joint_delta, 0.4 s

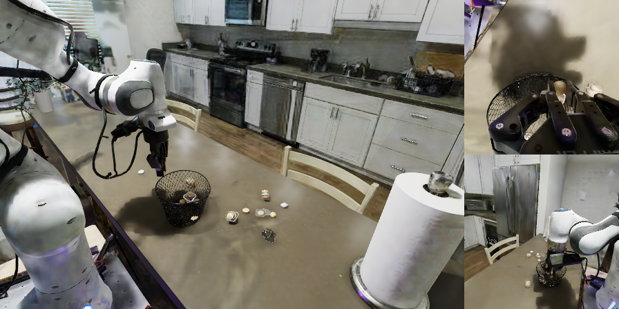R joints 1 -26 27 -157 14 133 65, 336 162 136, 2 -2 -100, 75 66 0, 22. Camera -11 -507 590, 63 62 -47, 72 -70 4

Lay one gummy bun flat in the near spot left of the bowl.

R538507564510552500614490
